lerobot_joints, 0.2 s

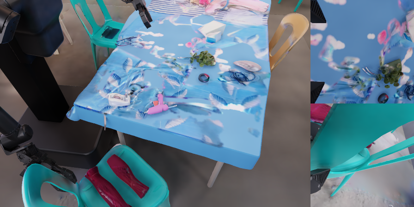R joints 30 -26 12 -53 -95 -31 29, 174 -526 -221, 80 -25 -54, -56 -63 -54, 48. L joints 7 74 6 -122 128 42 52, 437 303 142, 47 -17 -87, 11 -96 24, 108. Camera 653 -825 817, -12 63 -76, 99 16 -2
{"right_j1.pos": 30.0, "right_j2.pos": -25.7, "right_j3.pos": 12.4, "right_j4.pos": -53.0, "right_j5.pos": -94.5, "right_j6.pos": -30.5, "right_j7.pos": 29.5, "right_grip.pos": 44, "left_j1.pos": 7.0, "left_j2.pos": 73.9, "left_j3.pos": 5.8, "left_j4.pos": -121.6, "left_j5.pos": 128.4, "left_j6.pos": 42.4, "left_j7.pos": 51.6, "left_grip.pos": 100}

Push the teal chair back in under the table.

{"right_j1.pos": 29.3, "right_j2.pos": -26.2, "right_j3.pos": 13.1, "right_j4.pos": -54.1, "right_j5.pos": -93.6, "right_j6.pos": -30.5, "right_j7.pos": 27.8, "right_grip.pos": 38, "left_j1.pos": 7.0, "left_j2.pos": 73.9, "left_j3.pos": 5.8, "left_j4.pos": -121.6, "left_j5.pos": 128.4, "left_j6.pos": 42.4, "left_j7.pos": 51.6, "left_grip.pos": 100}
